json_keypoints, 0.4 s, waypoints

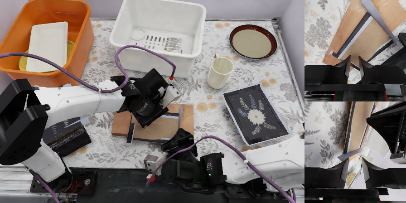R 142 -68 66, 74 36 -57, 53 22 82, 40. L 205 43 61, 23 -29 -93, -82 -56 -3, 26. Camera -118 8 775, 48 2 -88, 3 -100 -1
{"right": {"points": [53.5, -111.4, 133.9, 126.5, -74.8, 41.0, 158.0, -61.7, 90.1]}, "left": {"points": [177.3, 77.3, 172.5, 186.2, 29.7, 60.3, 224.0, 55.6, 61.7]}}

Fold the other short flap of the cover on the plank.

{"right": {"points": [55.6, -113.9, 127.3, 132.7, -80.6, 36.6, 162.9, -67.6, 86.8]}, "left": {"points": [172.9, 82.3, 160.9, 177.6, 36.2, 47.8, 215.7, 62.3, 48.2]}}
